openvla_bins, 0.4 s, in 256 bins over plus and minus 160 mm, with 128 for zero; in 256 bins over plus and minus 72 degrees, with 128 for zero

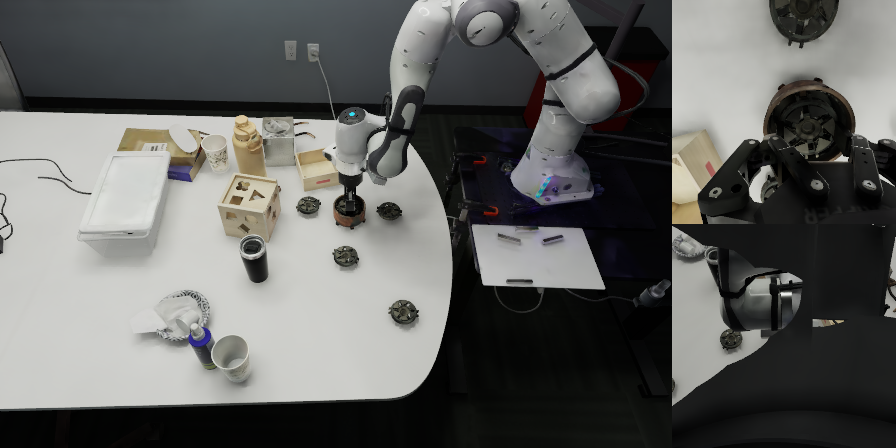R 42 -60 1450, 0 63 77, -1 77 -63, 58. Camera 1140, 0 -64 -77

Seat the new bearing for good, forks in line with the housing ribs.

128 134 135 128 128 128 51
